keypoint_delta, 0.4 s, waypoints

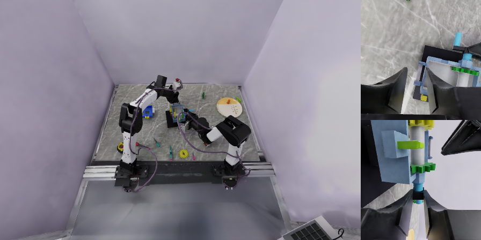R 74 839 571, -62 21 76, -3 -97 24, 20. L -12 792 674, 76 57 31, 37 0 -93, 36. Camera 937, 1 85 53, 100 -2 0

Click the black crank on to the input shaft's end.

R502500500506519500504488509 L500500500502500496498500504
